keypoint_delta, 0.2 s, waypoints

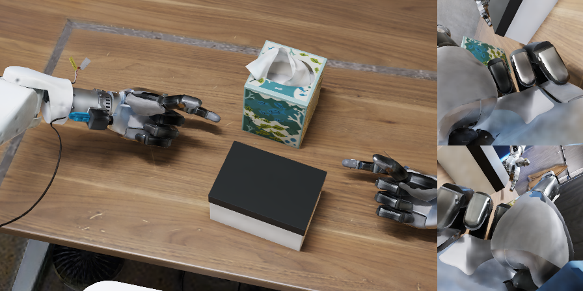R 226 917 560, -93 -35 12, 26 -85 -46, 95, tips -32 -116 241, -31 -228 239, -3 -143 149, 20 -140 146, 38 -145 136. L -27 908 652, 93 -16 -34, 28 90 34, 95, tips -32 112 242, -35 223 241, -4 148 149, 15 150 144, 34 154 132. Camera 1017, 0 84 55, 100 0 0

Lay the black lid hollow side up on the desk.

R505508481498487500517482525 L494506489501490490497481522
